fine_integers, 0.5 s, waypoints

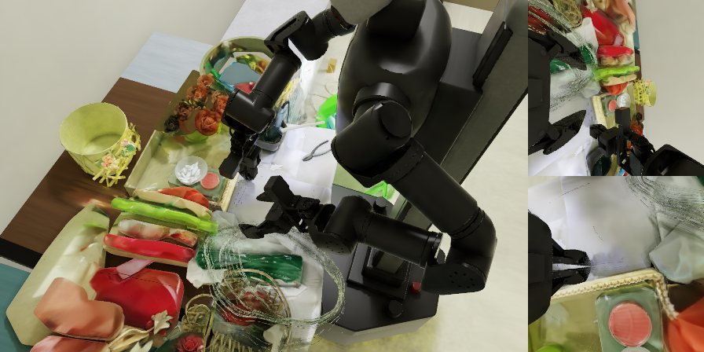R 341 35 15, 0 0 -100, 99 -11 0, 2. L 263 233 173, 80 -11 -59, -15 -99 -1, 92. Camera 14 756 1264, 19 -50 -84, -94 -35 0
34067,3501,1528,23419,20924,1,219,26273,23297,17302,27453,-2154,13869,9240

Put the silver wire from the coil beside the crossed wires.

33806,3399,1823,23323,21020,35,2151,26273,23297,17302,27453,-2154,13869,9240
